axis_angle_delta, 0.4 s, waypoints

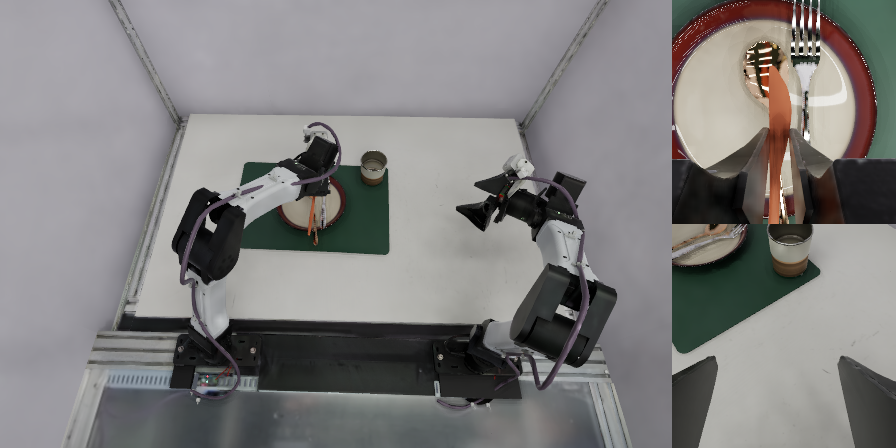R 337 -287 195, 60 78 -19, 79 -61 -2, 86. L 424 92 93, 66 1 -75, 0 -100 0, 12. Camera -166 15 950, 49 2 -87, 3 -100 -1

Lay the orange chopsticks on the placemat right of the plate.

right position: 0.0 0.0 0.0; rotation: 0.31 0.95 0.04 0.2; gripper: 8.7
left position: 0.0 -15.2 -0.9; rotation: 0.05 -0.98 0.20 3.7; gripper: 0.0
